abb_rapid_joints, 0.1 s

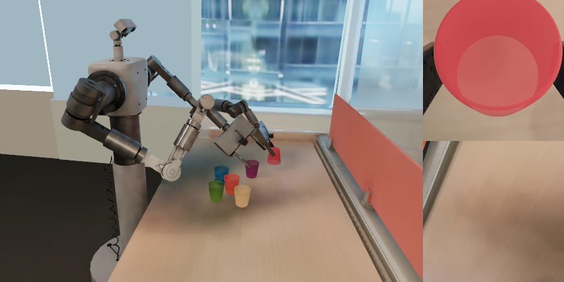R joints 149 -94 -118 -91 0 105 90, 626 -158 253, 72 -5 -69, -63 -47 -62, 94. L joints -132 -79 145 -77 -16 70 -44, 743 269 108, 56 -8 -82, -14 -99 0, 62. Camera 568 -1498 808, -9 93 -34, 100 10 0
T_ROB_R: MoveAbsJ [149.0,-94.2,-118.0,-90.6,-0.1,104.9,89.6], vmax, fine, tool0;
T_ROB_R: g_MoveTo 93.8;
T_ROB_L: MoveAbsJ [-131.6,-79.2,145.1,-77.5,-15.5,69.9,-44.3], vmax, fine, tool0;
T_ROB_L: g_MoveTo 62.0;

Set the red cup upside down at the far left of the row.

T_ROB_R: MoveAbsJ [148.8,-91.8,-121.6,-89.8,5.8,103.2,77.1], vmax, fine, tool0;
T_ROB_R: g_MoveTo 93.9;
T_ROB_L: MoveAbsJ [-131.4,-78.8,144.8,-77.7,-15.6,69.3,-44.0], vmax, fine, tool0;
T_ROB_L: g_MoveTo 44.2;
